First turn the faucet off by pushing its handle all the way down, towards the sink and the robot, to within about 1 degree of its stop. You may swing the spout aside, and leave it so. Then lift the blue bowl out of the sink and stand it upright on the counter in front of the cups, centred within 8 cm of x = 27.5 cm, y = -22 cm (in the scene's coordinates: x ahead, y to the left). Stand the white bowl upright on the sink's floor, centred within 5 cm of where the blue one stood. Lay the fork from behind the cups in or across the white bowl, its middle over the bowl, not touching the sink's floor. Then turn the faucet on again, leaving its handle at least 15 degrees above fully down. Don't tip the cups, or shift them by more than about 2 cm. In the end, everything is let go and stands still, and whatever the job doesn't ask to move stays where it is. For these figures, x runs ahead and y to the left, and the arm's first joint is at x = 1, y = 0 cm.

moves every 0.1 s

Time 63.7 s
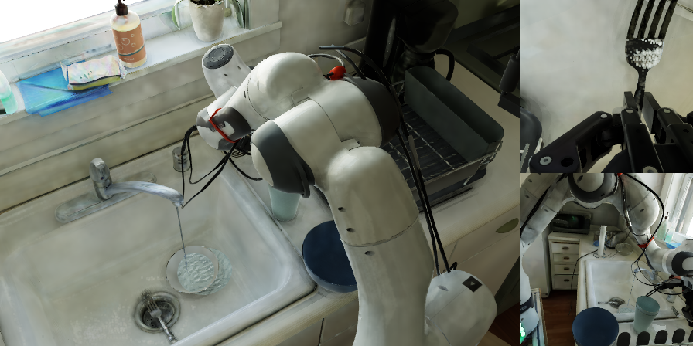C549 R499755504521594528420500561013e527639389

R488481446
R494483456
R496483455
R497483454
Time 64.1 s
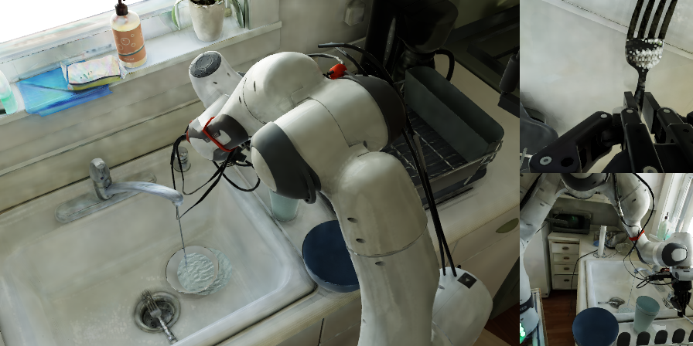C549 R495751493522594528420500561013e527633382

R495483449
R496485457
R495486454
R495486452
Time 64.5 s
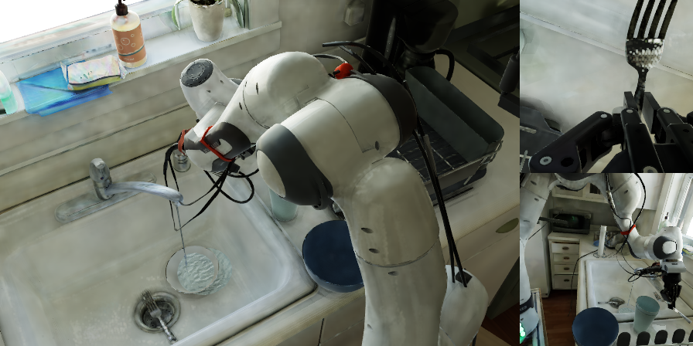C549 R492748482521594528420500561013e529627375

R495487448
R497488456
R498489454499501502490
R499490452
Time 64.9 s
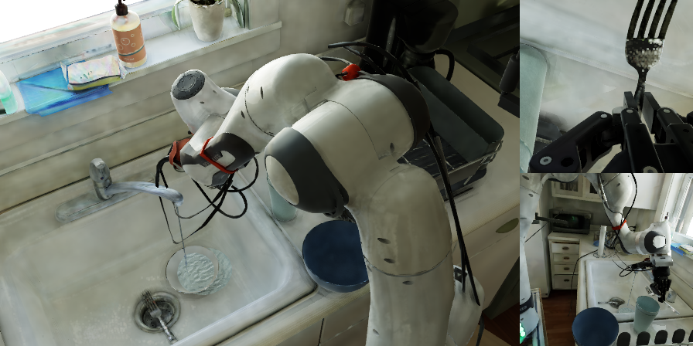C549 R488746471521594528421499561013e531622369

R499491447500502501490
R500492455
R499494453
R500495451500501501490
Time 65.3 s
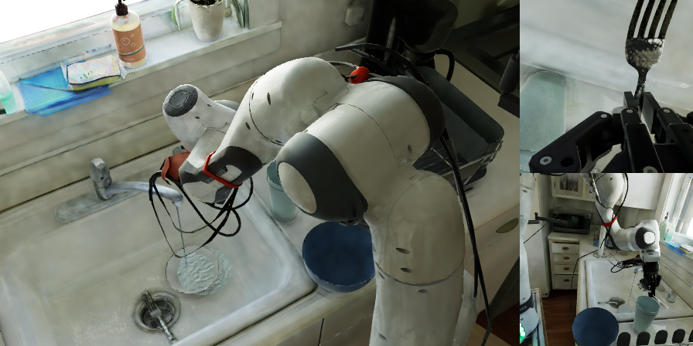C549 R486745459521594529421498562013e534619363

R500496447
R502496456500502501490
R501497454
R502499452501502501490
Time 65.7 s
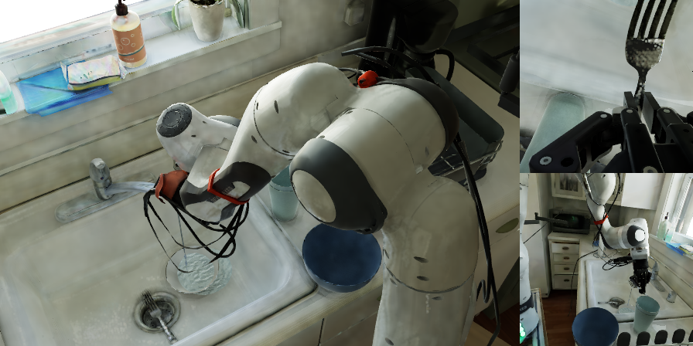C549 R484745449520593529422498562013e537616359

R501501447
R501500455500502501490
R500502454500502501490
R501503455501503501490
